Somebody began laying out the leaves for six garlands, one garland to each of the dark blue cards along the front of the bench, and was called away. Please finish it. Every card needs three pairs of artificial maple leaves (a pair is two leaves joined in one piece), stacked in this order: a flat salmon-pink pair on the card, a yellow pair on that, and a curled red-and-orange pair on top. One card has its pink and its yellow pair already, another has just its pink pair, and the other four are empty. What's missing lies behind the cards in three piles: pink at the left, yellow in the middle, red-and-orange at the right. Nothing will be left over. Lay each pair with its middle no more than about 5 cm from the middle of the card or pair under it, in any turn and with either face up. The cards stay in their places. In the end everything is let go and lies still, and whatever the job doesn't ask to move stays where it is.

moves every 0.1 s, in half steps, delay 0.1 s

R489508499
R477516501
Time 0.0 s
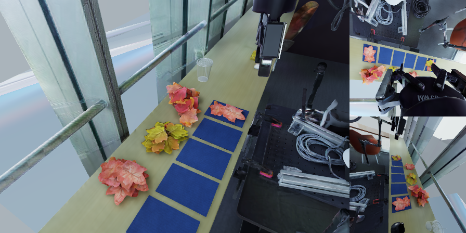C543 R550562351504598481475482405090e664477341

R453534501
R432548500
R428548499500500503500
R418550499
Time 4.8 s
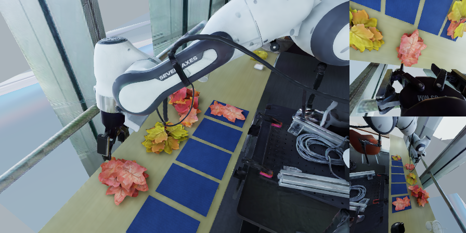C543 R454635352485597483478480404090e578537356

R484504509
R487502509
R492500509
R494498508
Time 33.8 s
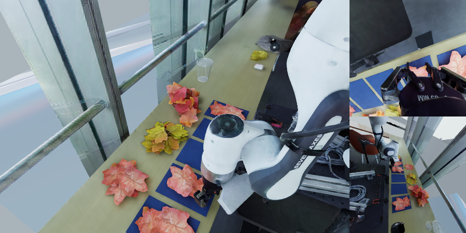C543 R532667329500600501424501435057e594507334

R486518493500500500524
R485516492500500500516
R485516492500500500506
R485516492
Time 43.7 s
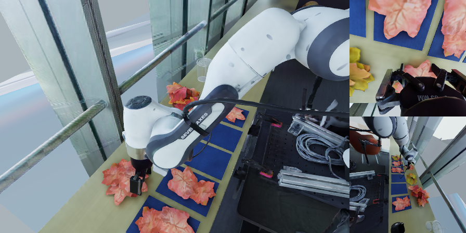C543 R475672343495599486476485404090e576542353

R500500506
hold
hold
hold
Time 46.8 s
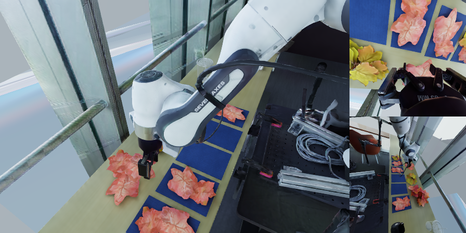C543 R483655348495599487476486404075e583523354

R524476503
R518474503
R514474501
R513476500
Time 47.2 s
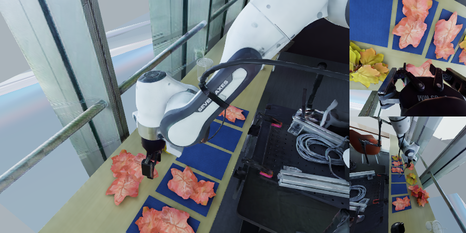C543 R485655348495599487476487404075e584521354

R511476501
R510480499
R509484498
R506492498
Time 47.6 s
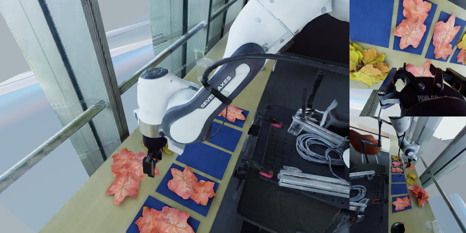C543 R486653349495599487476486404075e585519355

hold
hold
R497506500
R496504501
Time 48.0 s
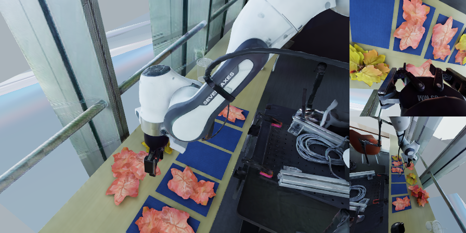C543 R487652348495599486476486404075e586518355

R494504502
R494504502
R494504502
R494504502
R496504501
R496504501
R507506505
R518508508
R547512521503500500490
R573514530
R575508526503500497490
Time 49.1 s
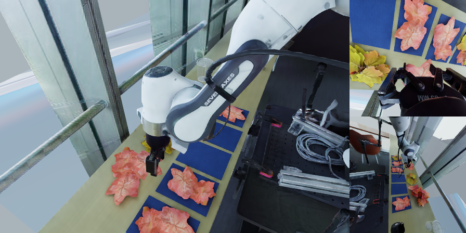C543 R489653350494599487476486404075e586517356

R589500529505502496490
R596492529505502496490
R607492532507502496490
R587488528506500498490
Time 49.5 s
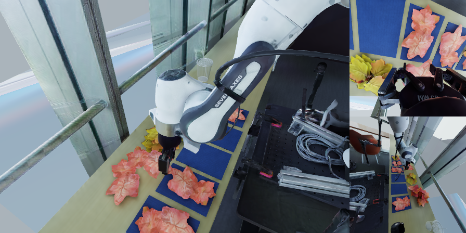C543 R498657354495599488475487404075e588515358

R591490530507500496490
R595490534507502496490
R605494539507502496490
R585490532507502496490
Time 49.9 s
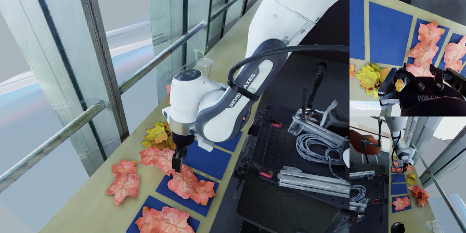C543 R509658357496599490474489404075e591510358

R588492532507500496490
R590492534509500498490
R601496537509500498490
R583494532506500498490
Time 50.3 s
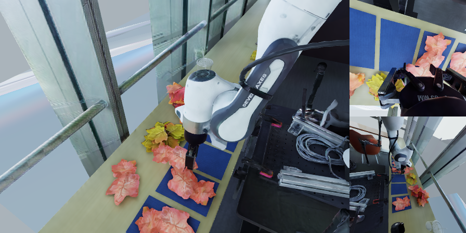C543 R520660361498600492473492404075e594507359

R585496532506500498490
R587498536506502498490
R577496531507500499490
R577500531507500499490
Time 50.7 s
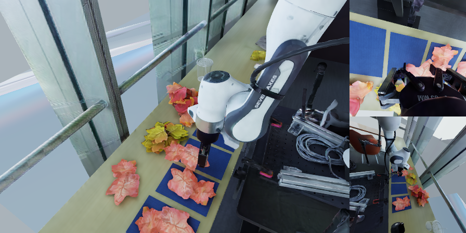C543 R531663365499600494472494404075e596505359

R573502530506500498490
R567504526
R562506526
R549506524
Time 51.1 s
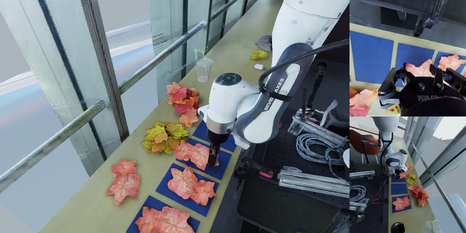C543 R540666368500600495471496404075e597504360

R539508521
R528510518
R520514514
R515516511
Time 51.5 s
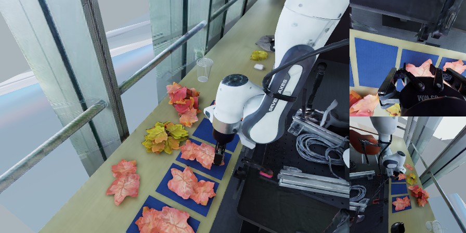C543 R545667370500600496471496404075e597504362

R511518509
R508518509
R506516510
R503514510
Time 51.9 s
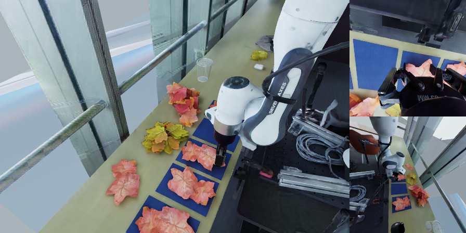C543 R546669370500600496471496404075e596505362

R502512511
R502510511503500500515
R499508511503500500515
R499506511503500500515
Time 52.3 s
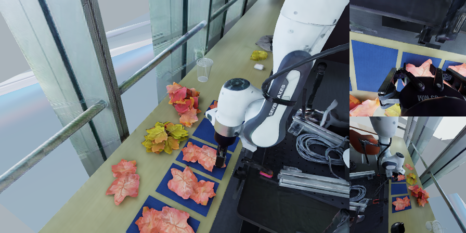C543 R546671370500600496471496404079e595506362

R499504511503500500508
R499504511
R499504511
R501504510
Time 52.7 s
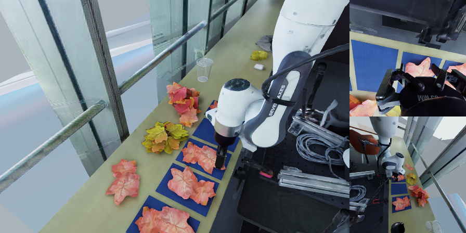C543 R546671370499600496471496404090e595506362

R500502506
hold
hold
R497500497
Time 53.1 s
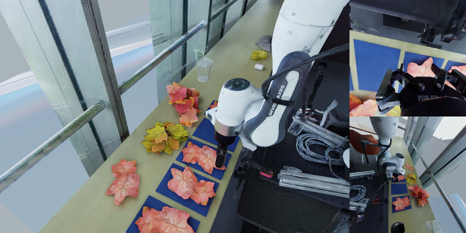C543 R547671372499600497471497404090e595507362

R499488498
R500476500
R500442500
R501410502
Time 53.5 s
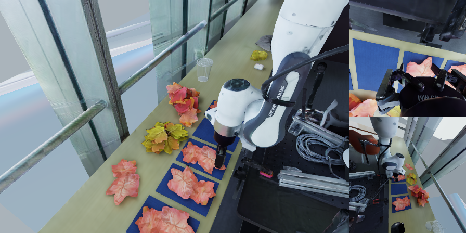C543 R546671371499600497471497404090e595506362

R476406497499510498500
R458412488500520497500
R449432483499524496500
R436450478497534497500
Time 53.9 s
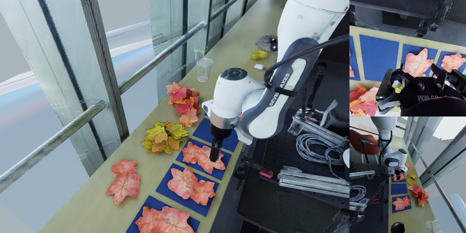C543 R540661372497600498467497406090e599501360

R427464476497544497500
R421470478496550498500
R414476479496554498500
R411482479495554497500
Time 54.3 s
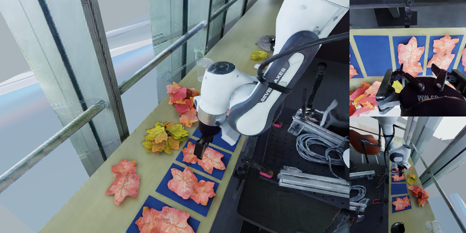C543 R528655369496600499448497414090e599500355

R409486480495556497500
R408490479495556497500
R406490480495556497500
R405490479495556497500
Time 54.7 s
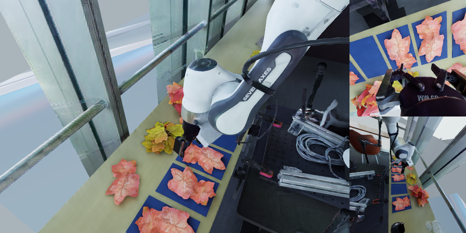C543 R514652366494600499427496432090e596503351

R405490479493556498500
R405490479493556498500
R405490479492556497500
R404490477492556497500
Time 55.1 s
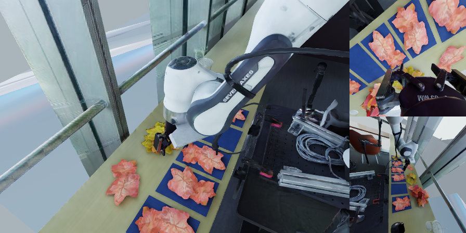C543 R500649364493600500411494454090e591508347

R401490477490556498500
R401492477492554499500
R401492477490554498500
R401492477490554498500
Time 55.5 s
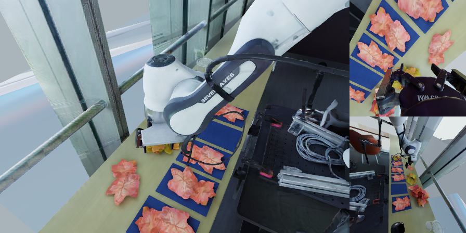C543 R486646362492600501402492480090e587515344

R400492475490556498500
R428498480492540497500
R433500481492534497500
R439500481490532498500
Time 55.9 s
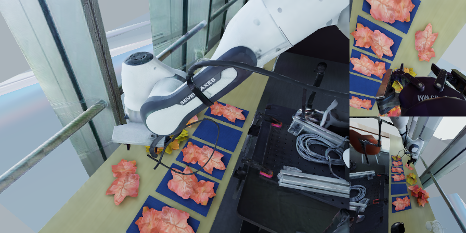C543 R473644359491600501401491504090e583523342

R440498483490530498500
R459498485490522498500
R464498486492516497500
R470500486492512497500
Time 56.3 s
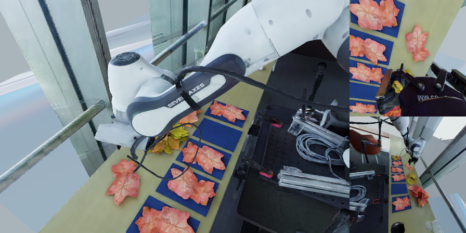C543 R466643358490599502402490517090e580530342

R470498486492510497500
R473498487492508497500
R477498488492508497500
R481500490492506497500
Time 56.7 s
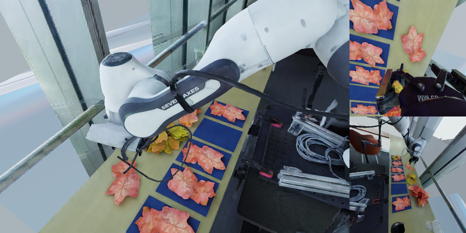C543 R462643357490599502403490521090e578534342

R482500492492506497500
R482498492490504498500
R486498493490504498500
R492500494489502496500
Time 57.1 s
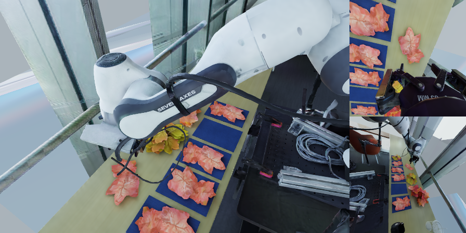C543 R459642356490599503403489522090e577538342

R497500497490502495500
R500500497490502495500
R502500496489502496500
R502500496489504496500
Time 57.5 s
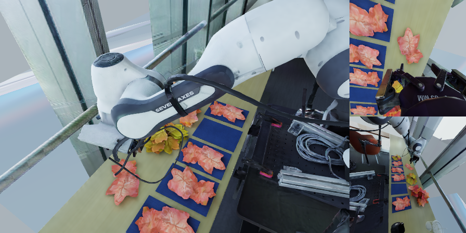C543 R458643356490599502403490522090e577540343

R503500497492502497500
R500500497493500498500
R500500494
R499500493
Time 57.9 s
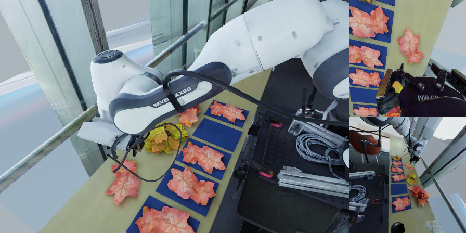C543 R458642357492600500403492525090e576541344

R502502493
R502500496
hold
hold
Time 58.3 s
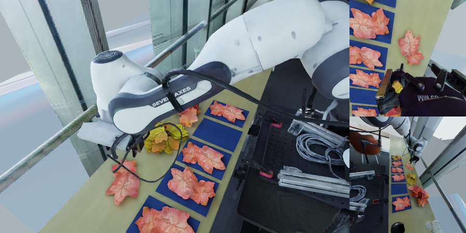C543 R458643356492600498403492524090e576541344

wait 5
R502504509
R504510517
R508530540500500503500
R511550559500500506500
